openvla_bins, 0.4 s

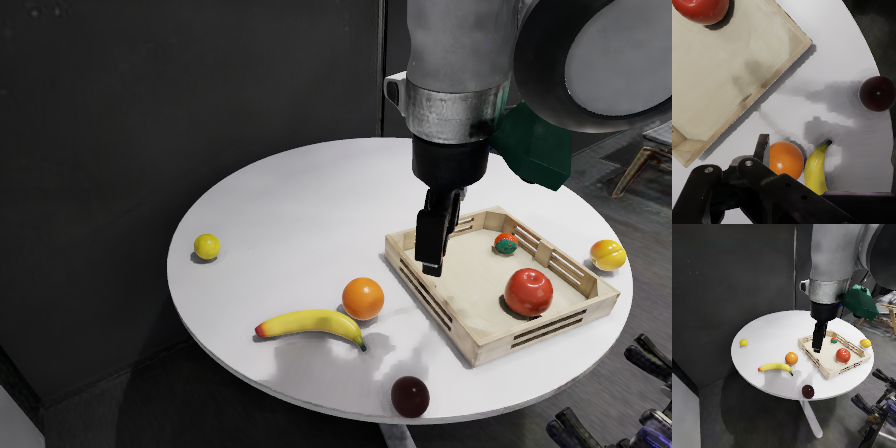R 130 30 492, 11 75 65, -41 63 -66, 88. Camera 531, -3 -83 -56

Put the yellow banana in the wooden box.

94 143 155 119 111 119 255
